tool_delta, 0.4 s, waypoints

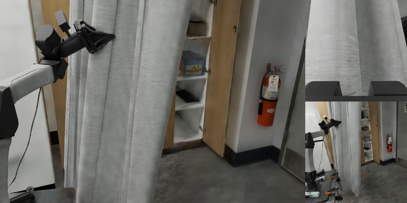R -141 159 966, 87 -43 22, 38 33 -87, 9. Camera 708, 0 38 92, 100 0 0

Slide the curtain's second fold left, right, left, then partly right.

R511524500501502498491
